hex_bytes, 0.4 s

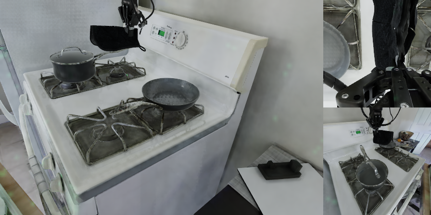R -108 181 779, 0 100 0, -61 0 80, 2. Camera 420, 3 55 84, 100 -6 0

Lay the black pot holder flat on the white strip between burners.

7D97F3A7C800800800FF7
